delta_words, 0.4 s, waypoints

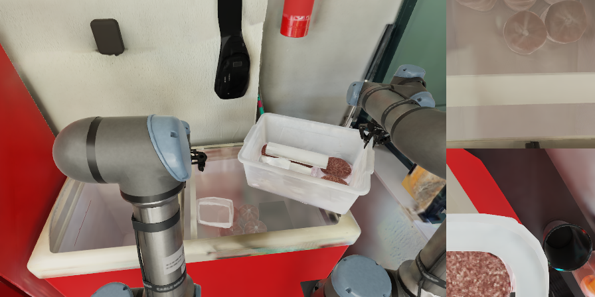R 578 654 746, -3 100 0, 90 3 -43, 19. L -173 838 698, -6 100 -1, 11 0 -99, 0. Camera 856, 0 67 75, 100 0 0

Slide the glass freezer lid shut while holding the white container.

R right 2 down 2 near 2 tipaway 0 close 19 L left 142 down 1 near 16 tipleft 5 close 1
